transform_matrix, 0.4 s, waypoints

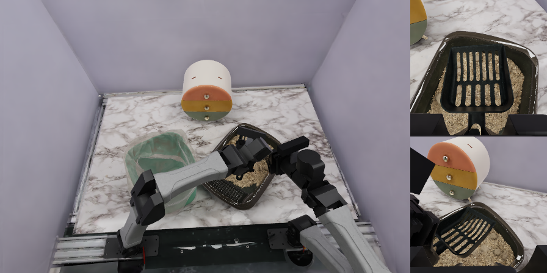R 248 -226 191, 87 30 -39, 33 -94 2, 44. L 254 -131 149, 62 -29 -73, -40 -91 2, 20. Camera -115 25 925, 54 -1 -84, -5 -100 -1
right matrix: 0.364 0.331 0.870 0.248 0.144 -0.943 0.299 -0.226 0.920 0.016 -0.391 0.191; gripper: 0.044
left matrix: 0.673 -0.404 0.619 0.254 -0.280 -0.914 -0.292 -0.131 0.684 0.023 -0.729 0.149; gripper: 0.020

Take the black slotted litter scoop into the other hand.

right matrix: 0.292 0.226 0.929 0.218 0.072 -0.974 0.214 -0.209 0.954 0.005 -0.301 0.184
left matrix: 0.674 -0.152 0.723 0.240 -0.098 -0.988 -0.117 -0.080 0.732 0.008 -0.681 0.190; gripper: 0.000
